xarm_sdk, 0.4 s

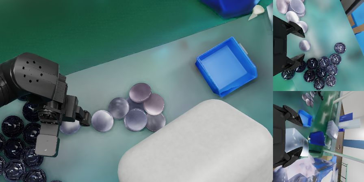R 259 -455 216, 75 28 -60, 37 -93 1, 92. L 285 203 20, -17 8 -98, 42 91 0, 75. Camera 143 50 1091, 15 -5 -99, -32 -95 0
right.set_servo_cartesian([258.6, -455.0, 216.2, 178.6, -53.1, 22.6])
right.set_gripper_position(850)
left.set_servo_cartesian([285.4, 202.8, 19.5, -179.9, -10.7, 155.1])
left.set_gripper_position(688)

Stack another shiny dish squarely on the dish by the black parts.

left.set_servo_cartesian([287.1, 202.0, 36.2, -179.8, -10.6, 155.1])
left.set_gripper_position(691)
